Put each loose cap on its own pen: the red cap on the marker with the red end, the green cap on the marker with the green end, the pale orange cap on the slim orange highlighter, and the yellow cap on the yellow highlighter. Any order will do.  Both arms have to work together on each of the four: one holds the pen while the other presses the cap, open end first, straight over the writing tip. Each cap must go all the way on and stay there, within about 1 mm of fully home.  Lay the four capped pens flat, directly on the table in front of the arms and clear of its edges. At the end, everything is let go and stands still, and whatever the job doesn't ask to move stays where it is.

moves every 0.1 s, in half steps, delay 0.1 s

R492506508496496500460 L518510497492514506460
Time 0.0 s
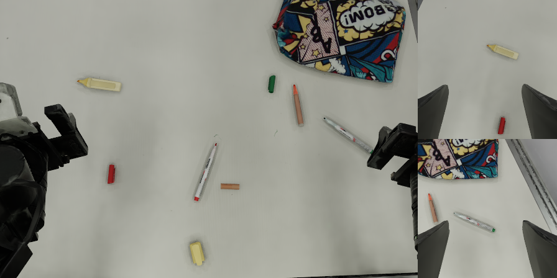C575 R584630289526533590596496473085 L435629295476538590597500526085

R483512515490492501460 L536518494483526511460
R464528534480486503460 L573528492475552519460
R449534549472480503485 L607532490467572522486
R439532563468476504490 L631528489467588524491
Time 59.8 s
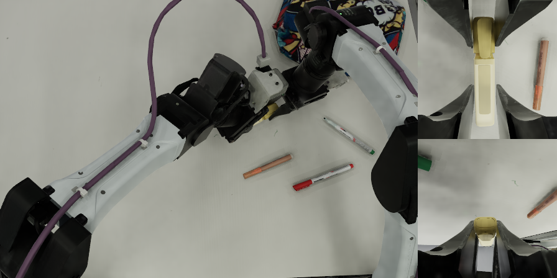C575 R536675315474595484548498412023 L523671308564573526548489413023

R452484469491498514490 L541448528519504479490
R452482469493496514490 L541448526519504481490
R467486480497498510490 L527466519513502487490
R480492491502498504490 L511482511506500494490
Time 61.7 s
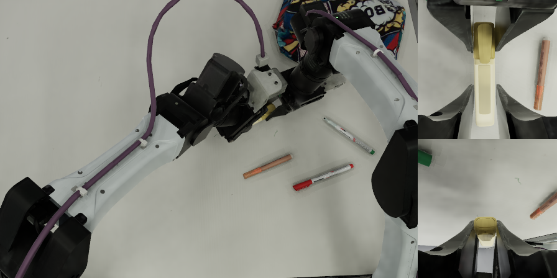C575 R534675314475596486547500412023 L523671308564573526548489413023

R492494494 L514484507506502494490
R492494494 L514484507506502494490
R492494494 L514484507506502494490
R492494494 L514484507506502494490
R492494494 L514482507506502494490
R494494494 L514484507506502494490
R492494494 L514484507506502494490
R492492494 L514484507506502494490
R498494498498500504490 L508488504504500496490
R502496500500502502490 L504494502502500498490
R502496500500502502523 L504494502
R502496500500502502523 L504492502
R502496500500502502522 L504494502
R521504511502502494500 L493504490496500504490
R543514522505506488500 L483516483489498509490
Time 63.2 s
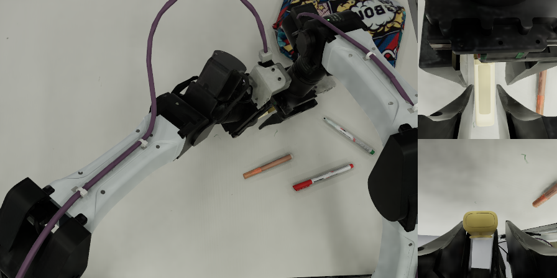C575 R528673311469593483550501413045 L526668311568567530547492412023

R545516524505506486500 L479520479487498511490
R541516522505506486500 L477520479487498511490
R531510512503502488500 L477520481487498511490
R520502501498498492500 L479518481489498511490
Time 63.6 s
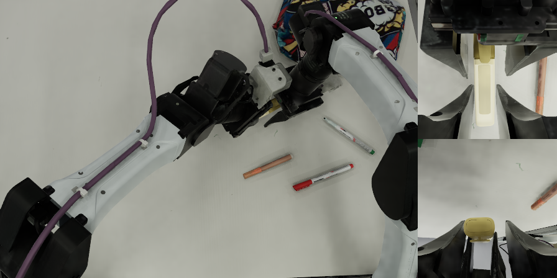C575 R532673313471594484547500412045 L526668311568568529547491412023

R518478503500496494500 L483514485491498510490
R522456509502494496500 L486510491494498506490
R529448520516488497490 L492504498
R533450520528480497490 L496500502
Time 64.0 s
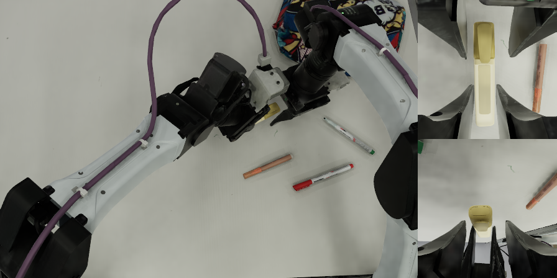C575 R535671313473595484547499412044 L524670308565571526547489412023

R541466490534470494492 L500504506502498500490
R542472468541462490500 L503510510504498498490
R542478456545456486500 L503530510
R542482466551454487500 L502552508
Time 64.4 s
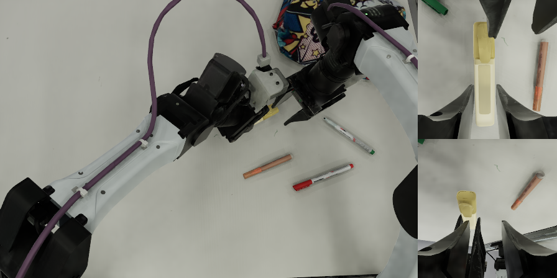C575 R542665309477597492556506417036 L524671308564572526548489413023

R539490484553452485500 L500568504500500500490
R536498494553452483500 L494586496
R531500512553452479500 L494584496496500506490
R529502522553452477500 L494576496496500504490
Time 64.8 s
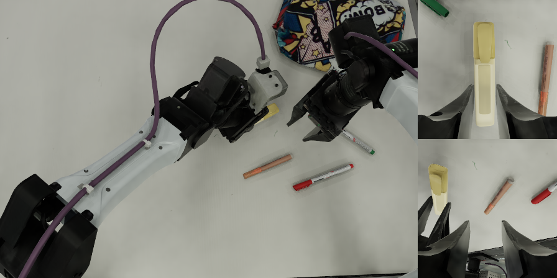C575 R548662300483598507571517432036 L524675309565571527548490413023

R522500539553454475500 L496560498
R519500551555454473500 L496552496
R513500567556456471500 L494546496
R506500578556456469500 L494544494
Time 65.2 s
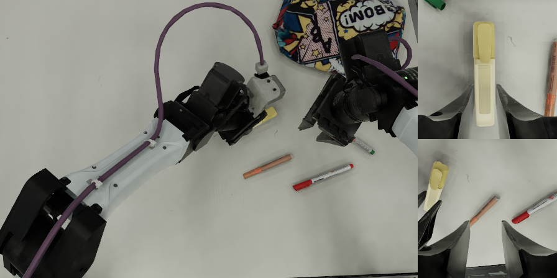C575 R554662301490596524584521450036 L524679309565571527548490413023

R499498588554458467500 L494542494496500504522
R497498594552460467500 L494542496496500504522
R494500578541468474500 L494542494496500504521
R491502564531476480500 L494540496
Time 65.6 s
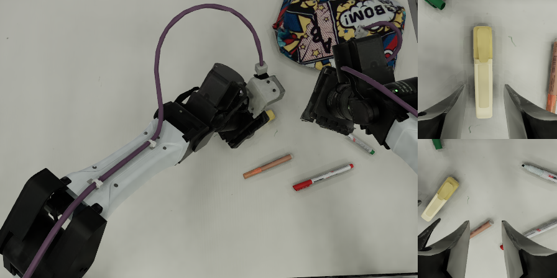C575 R555663308497591541594517470036 L524679309565571528548490413042

R492504546521486487500 L491532489494500506500
R488506535515490491500 L487514485492500508500
R486508529512492495500 L484472491496498506500
R487508525510494495500 L482438495498496504500
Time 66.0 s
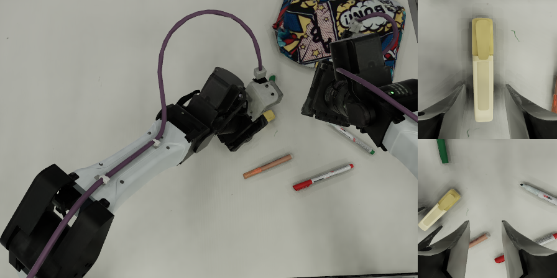C575 R556662312499588548596514476036 L523683308563573526548489413043

R482512531506494492500 L452408495502488506486
R480516535505494490500 L420382496506480506486
R458526570501492486500 L386362488510472507489
R440526605501492482500 L357362484512464507500
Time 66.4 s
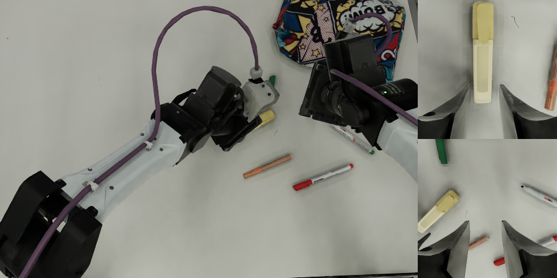C575 R555664313501588547597511478036 L518678306559576527552490415031

R419534632503490482500 L339384476507460510500
R415552626501488480500 L335408467505460512500
R435554589499490484500 L334432457503460514500
R455546564501494488500 L332448451501460516500
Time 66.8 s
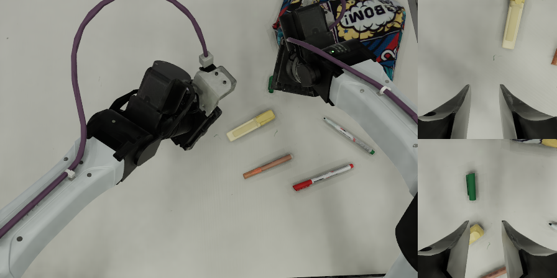C575 R543671330504588547598504483036 L496661304550576541566497425030

R478522535502496492500 L331458447501460516500
R489500525504498494500 L333464445503458516500
R489492521506498496500 L337476441501460514500
R489494519506498496500 L343486440501460514500
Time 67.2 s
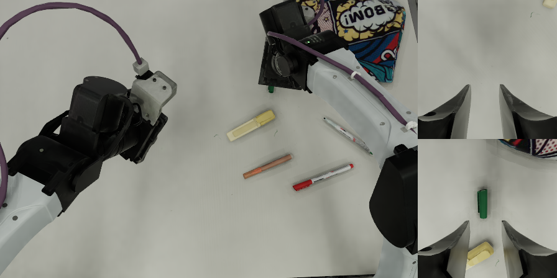C575 R540676334507589545599501484036 L471656297535578551580504440030

R489500515 L378492452501470510500
R489502513 L412496461500478508500
R489502513 L453496474500488506500
R491502510 L477498483500496504500
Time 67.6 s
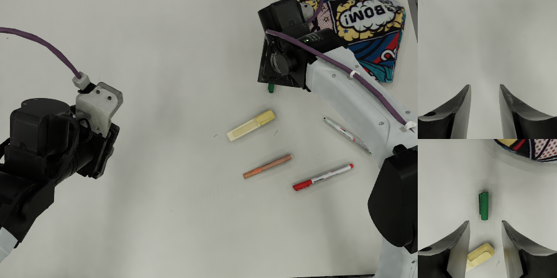C575 R540675335508588546599500484036 L453655292523579557589508454030

R496500508 L487496485
R500498506 L489494487
R500498504 L491492489
R500498504 L489490489
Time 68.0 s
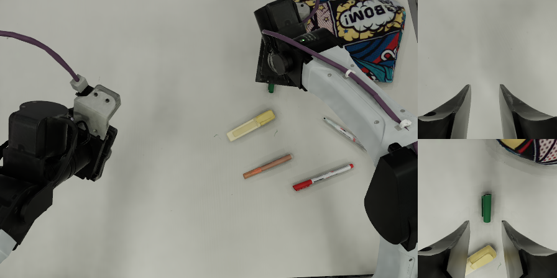C575 R539676336508588546599499485036 L452655291522579557589508455030

L491492489
L494496494
L496502496
L498504498
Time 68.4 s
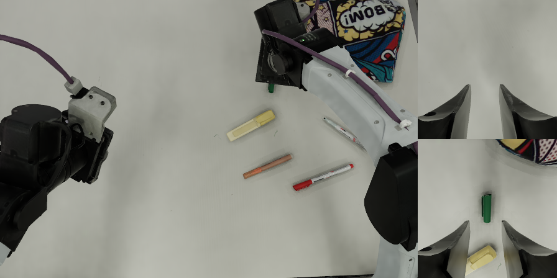C575 R539676336508588547599499485036 L451654290522578558589509455030

L500504498
hold
hold
hold
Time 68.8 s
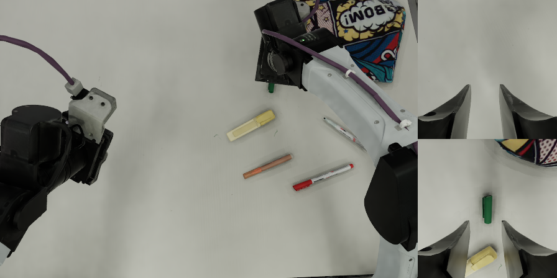C575 R539676337508588547599499485036 L451654289522579557589509455030

hold
R500510506500502502500
R499518512502504502500
R501538514502506502500
R501558514500508502500
R506562508498508500500
R506562498496508500500
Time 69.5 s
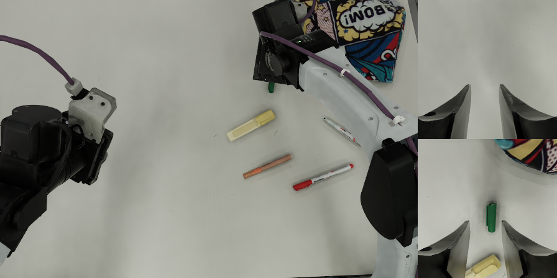C575 R538679339507587549599500485036 L451654289522579557589509455030

R509548490494506498500
R511538487494506498500
R511528487496504498500
R511526485496504498500
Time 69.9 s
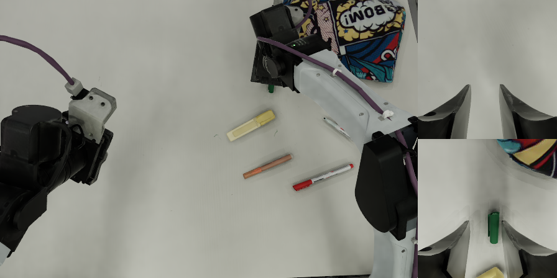C575 R537683340507587549599500484036 L451654289522579557589509455030

R511526485494504498500
R509522484494504498500
R509518486494504500500
R509518486494504500500
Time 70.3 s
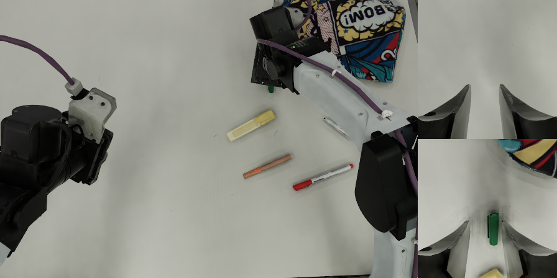C575 R538684340508587549599500484036 L451654289522579557589509455030

R509518486494504500500
R509516488496504500500
R506510494
R504504498
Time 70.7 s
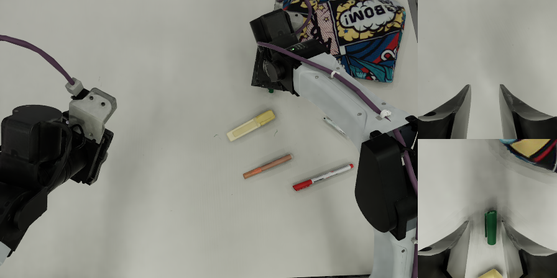C575 R538686338508588547599500483036 L451654289522579557589509454030

R504504496
R504504496
R504504496
R504504496
R504504496
R504504496
R504504496
R504504496
R504504496
R504504496498500498465
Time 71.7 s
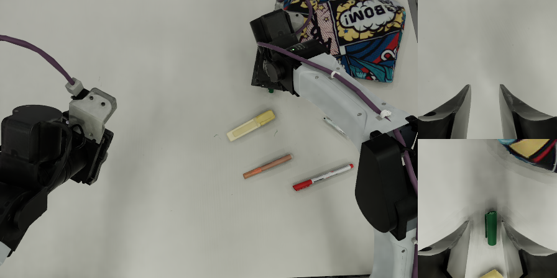C575 R538686338508588548598500482036 L451654289522579557589509454030

R504504496498500498465
R502504496498500500477
R502504494496500500488
R502504494496500500488
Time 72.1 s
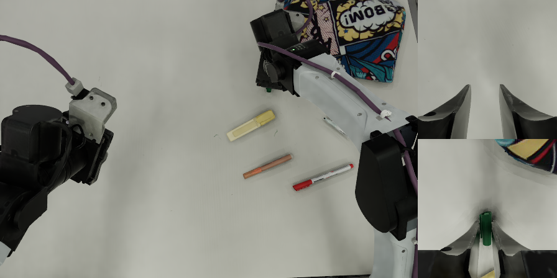C575 R538686339509587548598500482013 L451654289522579557589509454030

R502504494496500500488
R505494488494498498490 L498500502500506506504
R507482482490498497490 L494502502501514512500
R489454477490486497490 L490502503503526522500
R473426475490472497490 L484500503506536530500
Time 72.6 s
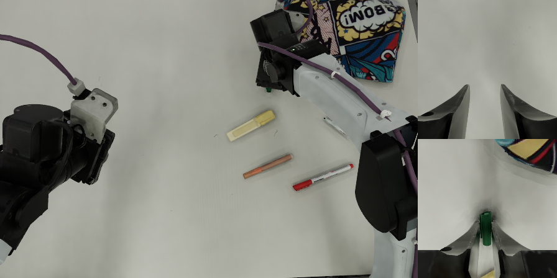C575 R539686338509588548598500482013 L451655290521580557587510452033

R426414454492444500490 L482500503508544536500
R379400444498416504490 L482500503508548538500
R339396432504396508490 L482504503506550538500
R312392422509382513490 L482506501504550540500
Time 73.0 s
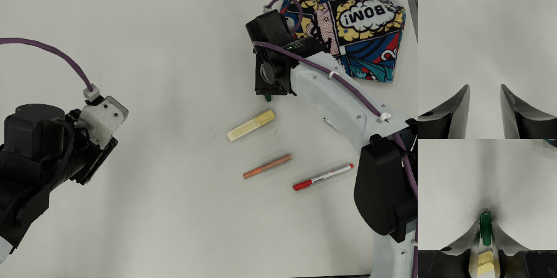C575 R534684331503592539600496501013 L448655291520580557575525439033

R310406418513380517490 L482510499502552540500
R320426416515380517490 L482510499502552540500
R330450415517382517490 L482512497502552540500
R332470413519384519490 L482514497502552540500
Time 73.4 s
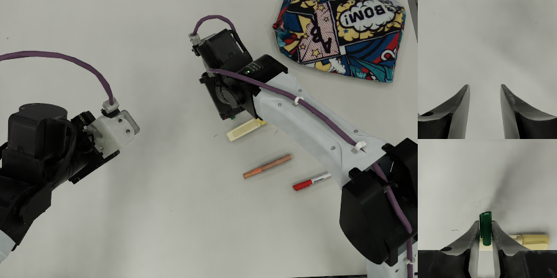C575 R509679317480593532585500553013 L446656292518581555554539425033

R354484426519402521490 L482518495502552540500
R373490441519422521490 L482520495500554540500
R411500469517450519490 L484518497500554538500
R440506491513470517490 L484518499502554538500
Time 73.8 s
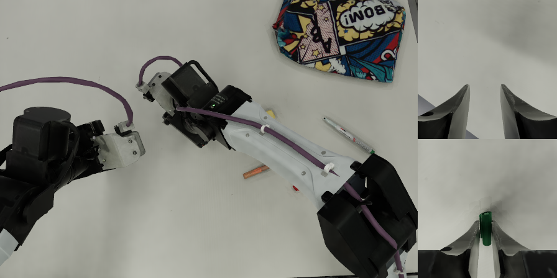C575 R493683303465591522555501583013 L444658292517583553527547416033

R458508504511482515490 L486518497500552536500
R464508508509486513490 L484520497500548534500
R464506506507488512490 L486514499501536524500
R470506502505488510490 L488512497499526518500
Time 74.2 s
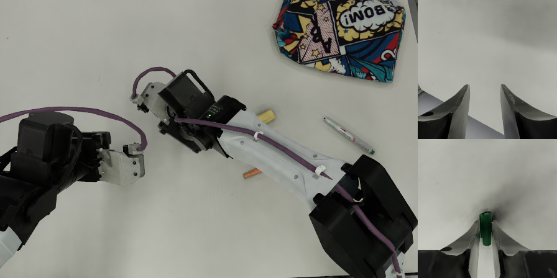C575 R491686303461590522550500587013 L443661292516585550500550414033

R472506497504490508490 L492508498497516510500
R476506495502490506490 L496504498498510506500
R478506493502490504523 L498502498498506504500
R480506493500490504523 L498502498
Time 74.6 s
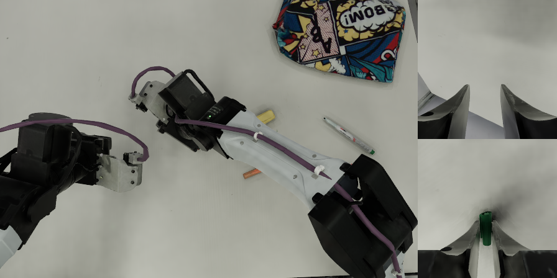C575 R489686304459588523549500587013 L442662292515586549490550414033

R480506491500490504521 L498502496
R482504495502492502500 L498502496
R484506495502492502500 L498502496
R486506497502494502500 L498502496
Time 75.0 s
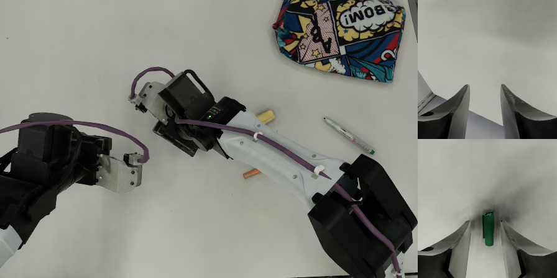C575 R489686303458588522548501588034 L442662292515586548489550414033

R488504499 L500502496
R490504497 L500502496
R492504498 L500502496
R496496492496498498500
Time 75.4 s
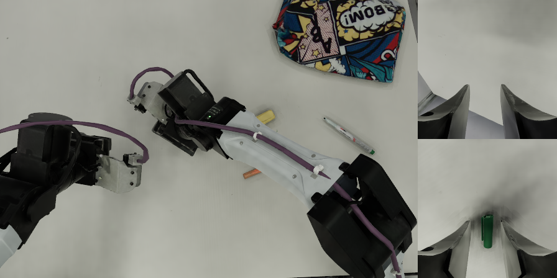C575 R488686304457588523547500588034 L442662292514587548488550414033

R503488486494498496500
R507458488494496498500
R510430493496494502500
R550414501496494506500 L508502496494502498500
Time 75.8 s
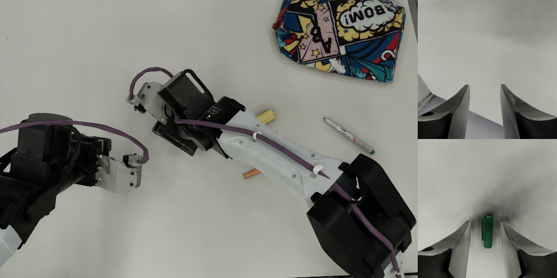C575 R489686303458588521546501589034 L441662292514587547488549414033

R583396514497496514500 L515504491490504497500
R627388523499500520500 L550504497476512497500
R663380531503504524500 L586496508466522494500
R671386527509504526500 L629492529458532494500
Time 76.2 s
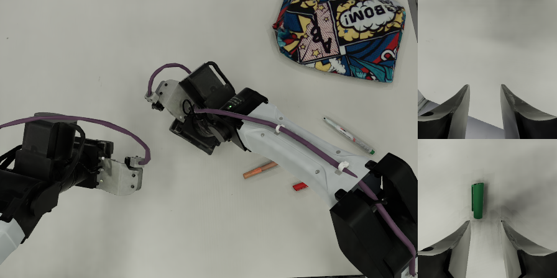C575 R501682303457589515545506589034 L443664291515591540486542410033

R663398517511500529500 L651498530452536493500
R656418504514498531500 L653518516448534495500
R652430500518496533500 L650532504444532497500
R652440498524498533500 L640546495446530501500
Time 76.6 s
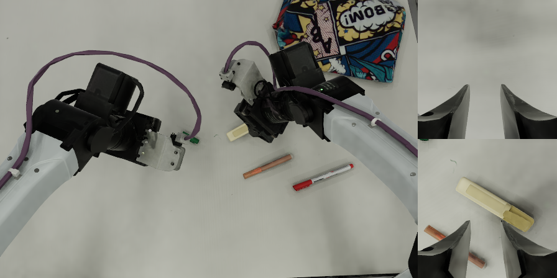C575 R530675306450585519550511586034 L466666300522596517469523408033

R648442504532498534500 L634552495450528503500
R646450506540500534500 L604542493462520502500
R646458504544500532500 L577530490474514501500
R644470498547504528500 L537506482484508499500
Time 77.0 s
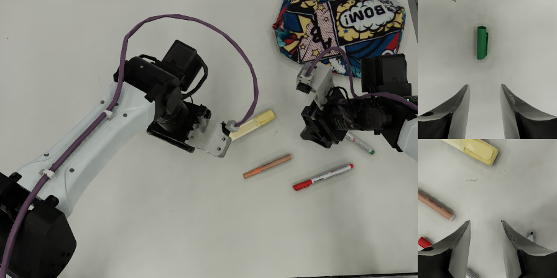C575 R557675305442577527555512583034 L486676304521598494457504410033

R642476495549508527500 L517490483490504499500
R608474494543508520500 L511484485494504498500
R578470496535508514500 L511486489
R534460506530500510500 L511488489
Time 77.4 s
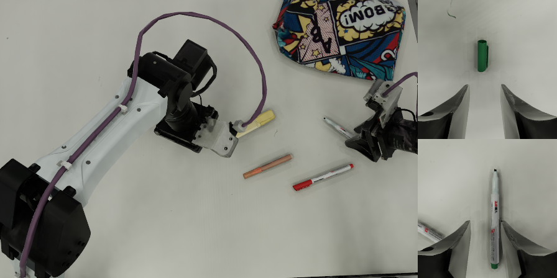C575 R581679302439566543563508577034 L488677303521597490456500410033

R504458508522496507500 L511488491
R494458508518494507500 L510490493
R494460506514496505500 L510494495
R494462506512498505500 L506496496
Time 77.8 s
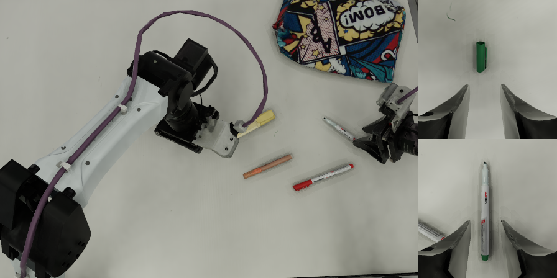C575 R584679302437563546562504578034 L489676302521597488455499411033

R496464504512498505500 L502500498
R496464504510500505500
R498470502508500504500
R500482500
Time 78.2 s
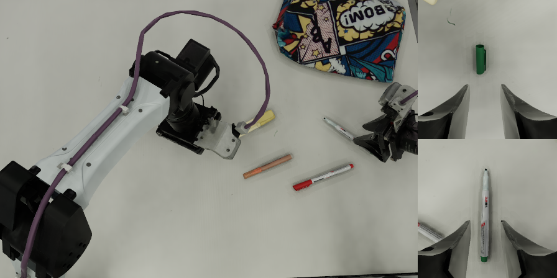C575 R583676303436560548561502579034 L490675302522597488454499411033

R502498498
R500506496
R500506496
R500506496
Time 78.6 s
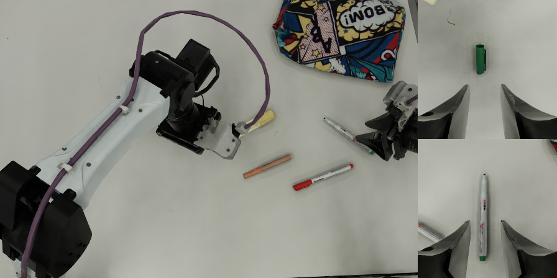C575 R583674303435558550561500579034 L490675302522597488454499411033

R500506498
R500504498
R502504500
R502504500
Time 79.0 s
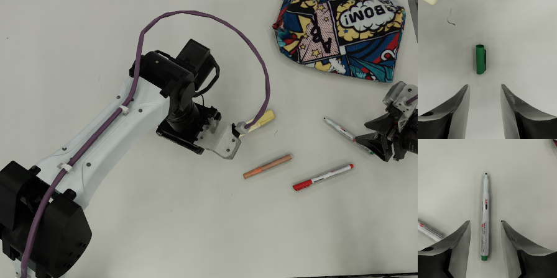C575 R583674303435558549561502579034 L490675302522597488454499411033

R502504502
R502504502
R501510512502504496500 L506512502502500500500
R503516524506506496500 L514522507
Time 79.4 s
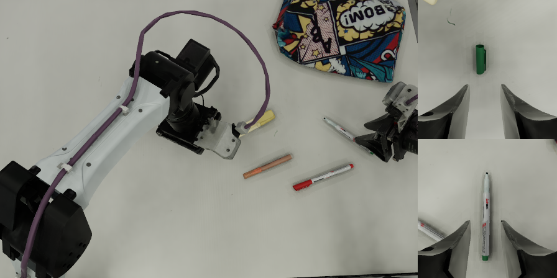C575 R583674303435558549561502579034 L490675302522597488454499411033

R493536526506506496500 L520540505
R483558519504506496500 L526558501502502500500
R480564507500504496500 L524560497
R482554505500502496500 L518554495500502502500
